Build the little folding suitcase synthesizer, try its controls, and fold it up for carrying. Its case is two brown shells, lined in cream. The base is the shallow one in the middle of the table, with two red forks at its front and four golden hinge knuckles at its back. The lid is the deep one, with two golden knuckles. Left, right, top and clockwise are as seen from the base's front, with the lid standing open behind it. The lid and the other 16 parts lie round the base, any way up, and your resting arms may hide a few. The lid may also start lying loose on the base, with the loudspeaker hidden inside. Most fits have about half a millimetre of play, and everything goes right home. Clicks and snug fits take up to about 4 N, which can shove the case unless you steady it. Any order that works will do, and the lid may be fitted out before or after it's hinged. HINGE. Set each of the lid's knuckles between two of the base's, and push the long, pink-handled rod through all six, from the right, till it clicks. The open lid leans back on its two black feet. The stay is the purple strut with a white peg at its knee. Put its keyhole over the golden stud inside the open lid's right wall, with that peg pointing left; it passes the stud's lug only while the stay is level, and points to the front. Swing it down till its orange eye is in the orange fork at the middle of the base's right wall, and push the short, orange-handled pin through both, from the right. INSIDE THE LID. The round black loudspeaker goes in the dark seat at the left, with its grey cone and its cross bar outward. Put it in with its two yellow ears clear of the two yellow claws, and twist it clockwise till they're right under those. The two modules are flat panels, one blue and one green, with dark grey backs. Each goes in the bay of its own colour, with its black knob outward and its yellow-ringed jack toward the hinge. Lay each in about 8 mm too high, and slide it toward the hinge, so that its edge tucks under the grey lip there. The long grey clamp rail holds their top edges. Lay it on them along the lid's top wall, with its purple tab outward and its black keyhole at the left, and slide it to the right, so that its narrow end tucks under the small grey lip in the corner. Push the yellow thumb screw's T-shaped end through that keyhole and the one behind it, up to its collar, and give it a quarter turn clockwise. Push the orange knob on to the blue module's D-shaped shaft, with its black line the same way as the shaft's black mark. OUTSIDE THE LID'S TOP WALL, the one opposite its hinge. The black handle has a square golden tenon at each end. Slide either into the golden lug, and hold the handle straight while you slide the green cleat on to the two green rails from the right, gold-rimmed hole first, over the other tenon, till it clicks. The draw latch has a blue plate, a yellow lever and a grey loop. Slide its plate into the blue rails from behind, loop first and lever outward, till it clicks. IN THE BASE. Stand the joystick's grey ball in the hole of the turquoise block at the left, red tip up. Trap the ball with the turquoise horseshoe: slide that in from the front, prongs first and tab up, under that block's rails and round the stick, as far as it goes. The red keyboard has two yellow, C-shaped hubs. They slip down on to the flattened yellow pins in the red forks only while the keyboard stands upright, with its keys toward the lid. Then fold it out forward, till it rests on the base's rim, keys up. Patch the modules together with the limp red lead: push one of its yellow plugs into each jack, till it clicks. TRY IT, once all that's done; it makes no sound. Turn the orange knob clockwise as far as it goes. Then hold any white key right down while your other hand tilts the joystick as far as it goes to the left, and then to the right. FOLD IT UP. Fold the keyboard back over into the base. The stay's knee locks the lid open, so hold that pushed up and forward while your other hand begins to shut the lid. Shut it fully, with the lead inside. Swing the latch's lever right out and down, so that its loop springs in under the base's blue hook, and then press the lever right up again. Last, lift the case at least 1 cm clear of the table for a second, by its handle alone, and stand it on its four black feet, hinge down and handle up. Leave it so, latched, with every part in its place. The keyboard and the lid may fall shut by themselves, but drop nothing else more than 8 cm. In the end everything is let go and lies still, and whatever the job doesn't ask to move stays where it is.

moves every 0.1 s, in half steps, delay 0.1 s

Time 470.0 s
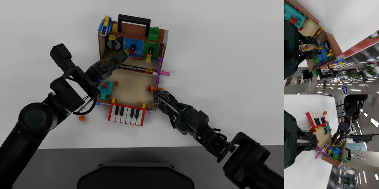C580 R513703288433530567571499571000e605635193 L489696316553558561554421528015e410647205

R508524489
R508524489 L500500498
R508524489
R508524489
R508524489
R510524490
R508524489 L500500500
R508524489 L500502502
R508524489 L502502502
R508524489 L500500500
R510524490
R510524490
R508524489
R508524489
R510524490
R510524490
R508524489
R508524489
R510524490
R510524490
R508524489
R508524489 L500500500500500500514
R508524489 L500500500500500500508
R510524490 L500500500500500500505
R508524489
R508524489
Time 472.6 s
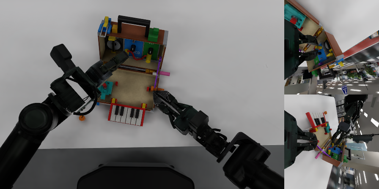C580 R513704288433531567571499571000e605635193 L489696316553558561554421528022e409647204

R508524489
R508524489 L482480480
R508524489 L463460460
R508524489 L451450450500510510500
R508524489 L454448446498520518500
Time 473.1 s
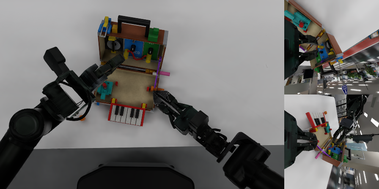C580 R513704288433531567571499571000e605635193 L484690309554560559557422527022e403644201

R508524489 L461452460500528520500
R510524490 L467462469502530523500
R508524489 L469474473501530525505
R508524489 L473482470499530524505
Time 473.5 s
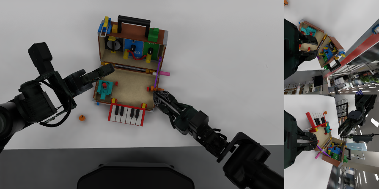C580 R513704288433531567571499571000e605635193 L478683300555569546573433513022e393636203

R508524489 L471490472499530524506
R508524489 L469496471499530524500
R508524489 L469500471499528526500
R508524489 L471500474499528524500
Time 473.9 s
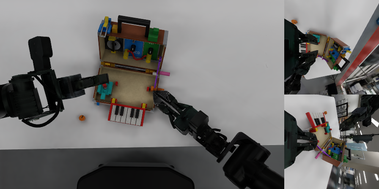C580 R513704288433531567571499571000e605635193 L473682292551580533585447497028e390628209

R508524489 L473502472499530524500
R508524489 L469504473499530524500
R508524489 L471504472497530524505
R508524489 L471504472497528524505
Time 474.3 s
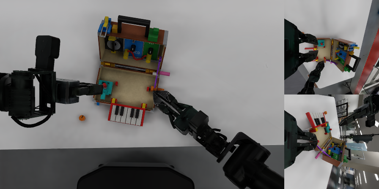C580 R513704288433531567571499571000e605635193 L467684285542588521590462477029e390623216

R508524489 L475504471499530524500
R508524489 L476506469499530524500
R508524489 L475508471497530524500
R508524489 L475510471497530524500
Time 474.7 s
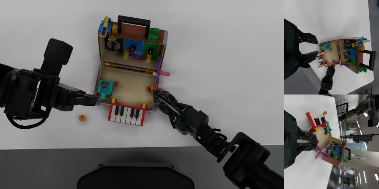C580 R513704288433531567571499571000e605635193 L462685279531594512589476460032e392619221

R508524489 L476514469497530524500
R508524489 L476518467497530524500
R508524489 L476524469498530522500e508470524
R508524489 L479526473498526518500e504470521
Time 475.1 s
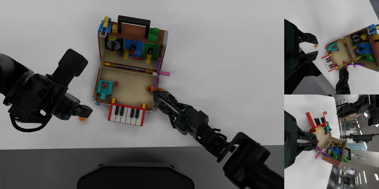C580 R513704288433531567571499571000e605635193 L457689272516599504579490440032e395616226

R508524489 L479520482499520516500
R508524489 L487518485500514512500
R508524489 L492518488500512510500
R508524489 L492516488498510508500e500478510
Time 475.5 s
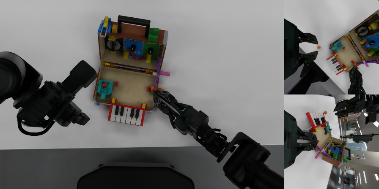C580 R513704288433531567571499571000e605635193 L453693268507600502572497431032e396613229

R508524489 L494512491499508506500e498472512
R508524489 L488508498503506507500
R508524489 L491510494501506506500
R508524489 L493512493499506506500
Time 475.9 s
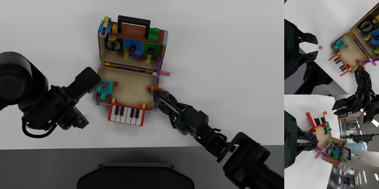C580 R513704288433531567571499571000e605635193 L452695266503600502569499428032e396610231

R508524489 L495510495499506504500e502474513
R510524490 L498506498e498474510
R508524489 L493498503
R508524489 L496500501
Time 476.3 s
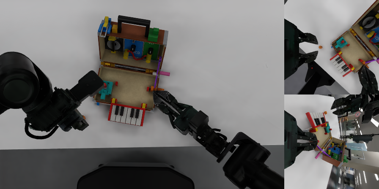C580 R513704288433531567571499571000e605635193 L452697265501600501567500426032e396608232

R508524489
R508524489
R508524489
R508524489
R508524489
R508524489 L500516502
R508524489 L502532502
R508524489 L503536495
